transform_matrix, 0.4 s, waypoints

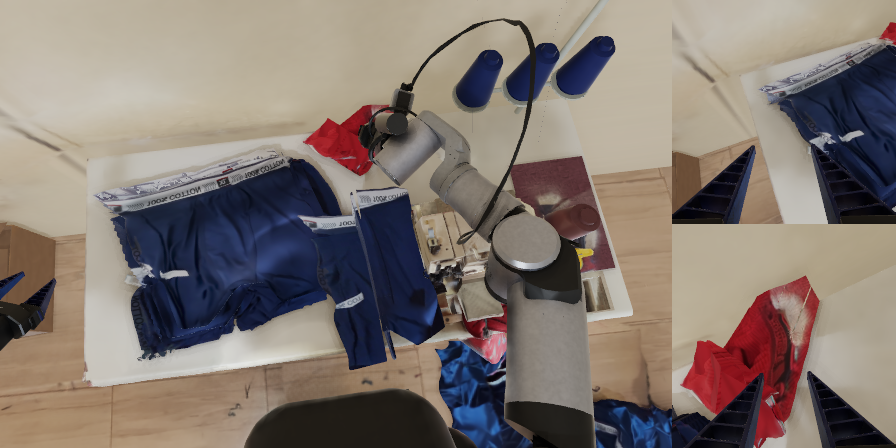R 621 -188 64, 54 2 -84, -32 -92 -23, 45. L 368 476 223, 74 -27 -62, -34 -94 0, 58. Camera 189 -27 978, 26 -4 -96, -14 -99 0
right matrix: 0.775 -0.324 0.543 0.621 -0.399 -0.917 0.023 -0.188 0.490 -0.234 -0.839 0.064; gripper: 0.045
left matrix: 0.581 -0.339 0.740 0.368 -0.206 -0.941 -0.269 0.476 0.788 0.004 -0.616 0.223; gripper: 0.058

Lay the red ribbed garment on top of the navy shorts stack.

right matrix: 0.775 -0.325 0.542 0.622 -0.401 -0.916 0.024 -0.189 0.489 -0.236 -0.840 0.059
